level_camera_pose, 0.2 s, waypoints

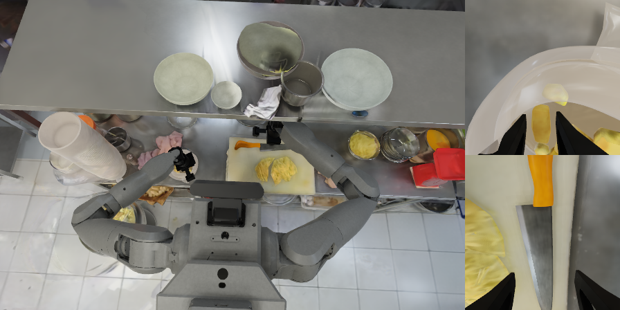R 217 1278 511, -2 100 -1, 6 1 100, 53. L -213 1386 402, 14 99 6, -91 16 -38, 26. Camera 1409, 1 95 32, 100 -1 0
R554819378498600499506501600053 L447846351514599506409516462026

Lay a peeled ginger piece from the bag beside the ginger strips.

R554819378498600499504501600054 L447845351514599506409516462000
